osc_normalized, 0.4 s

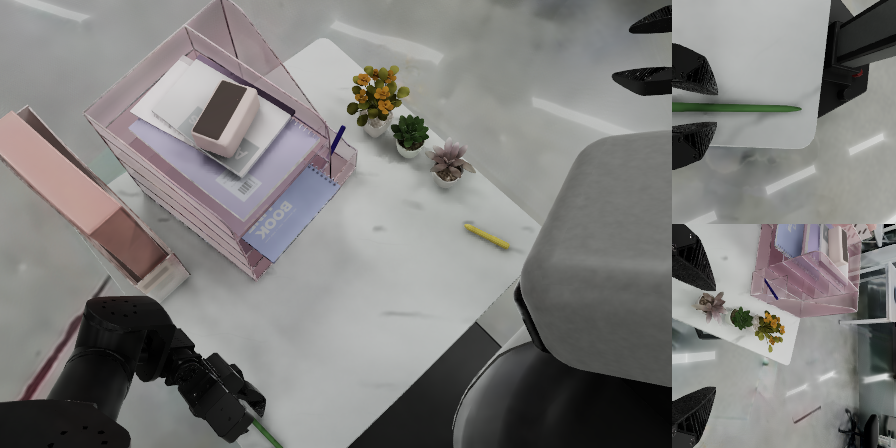R 268 -452 362, 76 30 -57, 36 -93 0, 92. L 273 292 17, -47 -3 -88, -7 100 0, 27. Camera 153 204 970, 29 -26 -92, -67 -74 0

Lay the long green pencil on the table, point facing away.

[0.000, 0.000, 0.000, 0.000, 0.000, 0.000, -1.00, -0.001, 0.001, -0.023, 0.000, 0.000, 0.000, 0.48]
